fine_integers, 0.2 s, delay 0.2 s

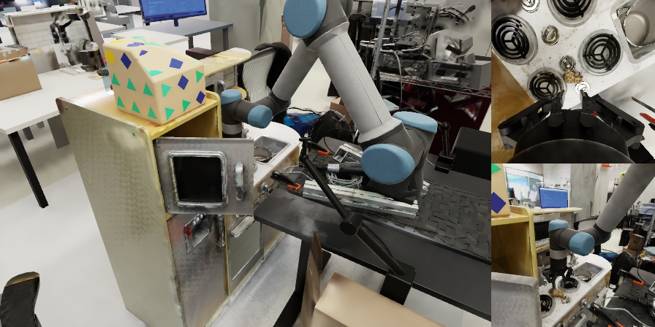R 576 81 163, 0 0 -100, -49 -87 0, 33. Camera -86 940 869, 48 -69 -54, -82 -57 0
57623,8079,16329,30347,-7979,75,3335

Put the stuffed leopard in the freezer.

57876,7884,14908,30329,-8081,-18,3347
